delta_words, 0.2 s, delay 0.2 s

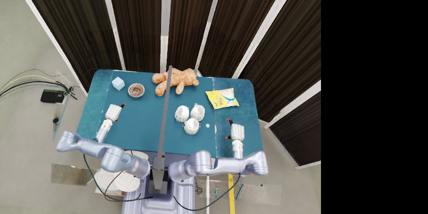R 474 1210 454, -45 80 41, 4 -44 90, 106, tips -47 63 137, -54 157 139, -55 70 80, -68 75 69, -80 72 53. L -257 1206 568, 34 89 29, 43 -42 80, 105, tips 15 62 138, 29 161 138, 27 75 86, 41 74 67, 63 71 73. Camera 1370, 1 89 46, 100 -1 0

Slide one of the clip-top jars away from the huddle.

L right 53 down 2 away 6 tipnear 1 cw 6 tipleft 3
